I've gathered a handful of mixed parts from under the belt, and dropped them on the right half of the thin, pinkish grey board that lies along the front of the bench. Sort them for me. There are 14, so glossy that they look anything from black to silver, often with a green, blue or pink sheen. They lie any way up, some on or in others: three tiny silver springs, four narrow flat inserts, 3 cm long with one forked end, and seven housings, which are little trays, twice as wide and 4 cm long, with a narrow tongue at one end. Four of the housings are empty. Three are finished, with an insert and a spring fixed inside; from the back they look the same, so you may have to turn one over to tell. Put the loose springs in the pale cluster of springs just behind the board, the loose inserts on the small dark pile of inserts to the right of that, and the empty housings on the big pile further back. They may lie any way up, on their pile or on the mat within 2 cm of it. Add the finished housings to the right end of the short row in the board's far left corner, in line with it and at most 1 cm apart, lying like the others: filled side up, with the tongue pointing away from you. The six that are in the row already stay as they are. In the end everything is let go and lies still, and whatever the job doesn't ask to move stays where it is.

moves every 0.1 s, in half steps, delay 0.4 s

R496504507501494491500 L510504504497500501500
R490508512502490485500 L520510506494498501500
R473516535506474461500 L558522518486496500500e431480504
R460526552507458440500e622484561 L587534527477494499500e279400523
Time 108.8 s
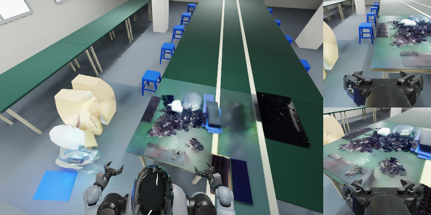C550 R571784338478557579596499527103e574738191 L408782339519555581597502476104e421750195

R441528567508446432500e655482599 L618544527471498501500
R440536568508442424500 L630568523460494503500e210420702
R442540570506438423500 L651586520452492505500e265484784
R443540571503438424500 L656598516444490510500e343546834
R449538572503436424500 L653608509439490518500e424584855
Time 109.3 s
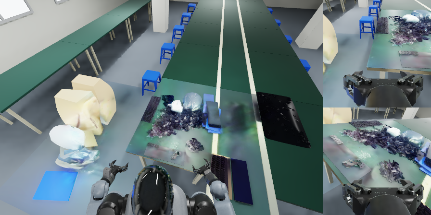C550 R566789346482561577582466547103e589736200 L417784345516562577598500481104e405746200

R448538571502434426500 L644612509436492526500e509612847
R454536575502436426500e501546652 L642608515437494529500e584622819
R450534579501434427500e470572630 L648594528442496527500e568530870
R447534580499434431500 L643570539453498525500e552434881
R452536579499432431500 L610558544461496527500e561396833
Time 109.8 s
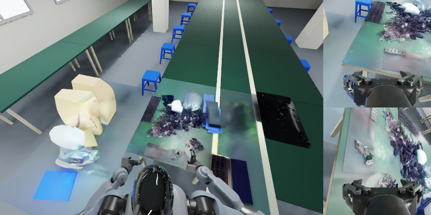C550 R551800364486570570497429571103e620733246 L448797354515578561599488492104e376749246

R453536577498432432500 L564546541472492525500e565402740
R454538575494432435500 L531530544484492521500e560432647
R460532570494440442500 L510516530495496511500
R469528563494446449500 L505510510
R478524545496460462500 L499504502e498468525
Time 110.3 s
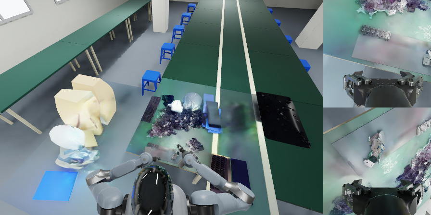C550 R539809381492577563425454547103e614744276 L478812357507595532600494497104e386753299

R486516534497472475500e471502541 Le494456532
R492510516497484486500 L495498508
R496504510499494494500
R500502504 Le498476515
R500502500 Le496472517
